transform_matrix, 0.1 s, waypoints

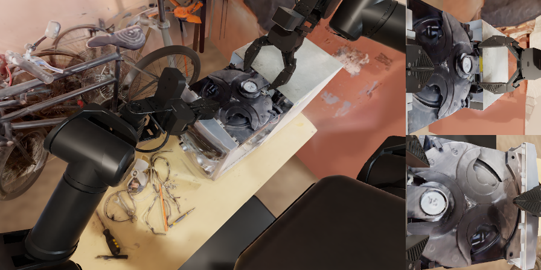R 397 -342 308, 0 49 -87, 100 1 1, 99. L 394 -163 335, -2 -84 -54, -100 3 -2, 0. Camera 172 54 816, 33 -26 -91, -62 -78 0
right matrix: -0.009 1.000 0.005 0.397 0.870 0.005 0.493 -0.342 0.493 0.009 -0.870 0.308; gripper: 0.099
left matrix: -0.037 -0.999 -0.018 0.394 -0.542 0.035 -0.840 -0.163 0.840 -0.021 -0.543 0.335; gripper: 0.000

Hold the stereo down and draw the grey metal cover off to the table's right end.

right matrix: 0.000 1.000 0.006 0.398 0.866 -0.003 0.500 -0.347 0.500 0.005 -0.866 0.306
left matrix: -0.022 -1.000 -0.016 0.397 -0.567 0.025 -0.824 -0.155 0.824 -0.009 -0.567 0.318
